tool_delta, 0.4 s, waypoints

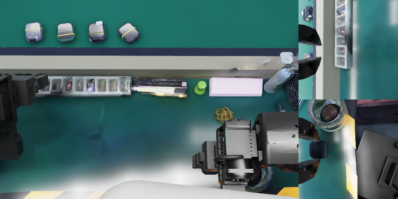R 148 788 84, 0 100 0, -100 0 1, 38. L -284 758 297, 0 83 55, -100 0 0, 24. Camera 864, 0 95 30, 100 0 0

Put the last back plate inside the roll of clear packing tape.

R510401499500499500490 L500500500500500500501
